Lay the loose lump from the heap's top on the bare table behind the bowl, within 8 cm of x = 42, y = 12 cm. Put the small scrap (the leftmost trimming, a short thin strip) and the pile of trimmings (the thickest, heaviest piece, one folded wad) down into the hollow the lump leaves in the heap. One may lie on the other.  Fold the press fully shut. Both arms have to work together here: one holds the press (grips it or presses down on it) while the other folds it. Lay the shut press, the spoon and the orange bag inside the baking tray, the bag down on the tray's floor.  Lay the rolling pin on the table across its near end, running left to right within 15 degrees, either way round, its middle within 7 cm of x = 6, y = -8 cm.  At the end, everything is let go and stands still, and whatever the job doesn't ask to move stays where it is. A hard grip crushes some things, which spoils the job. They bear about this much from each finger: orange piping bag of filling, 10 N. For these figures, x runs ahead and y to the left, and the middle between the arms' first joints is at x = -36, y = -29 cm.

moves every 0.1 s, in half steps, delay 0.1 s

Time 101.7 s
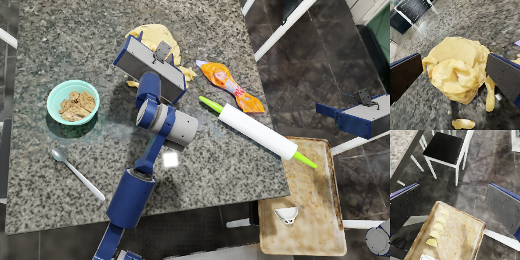C568 R616662339474576559592500540084e634658249 L494653366502554584582547468085e482645238

L498506502
L498504500
L498504500
L498506502
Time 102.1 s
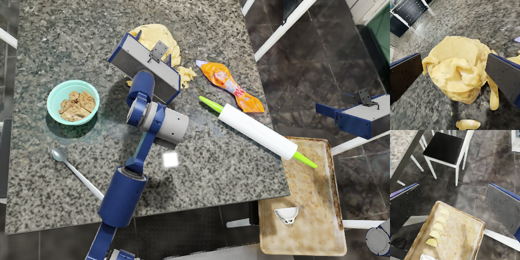C568 R616662339474576559592500540084e634658249 L493653366504554584581547466085e479645238

L498504502
L498504500
L500504500
L498504500
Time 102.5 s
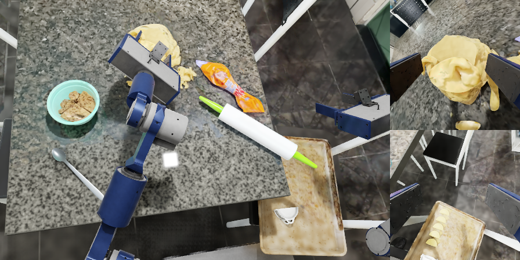C568 R616662339474576559592500540084e634658249 L493654366504554584581547466085e479645238

L498504502
L498504502
L498502500
L498504500
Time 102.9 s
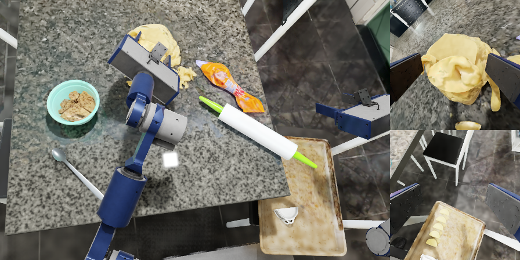C568 R616662339474576559592500540084e634658249 L493655366504554584581547466085e479646238

L498504500
L498504502
L498504502
hold
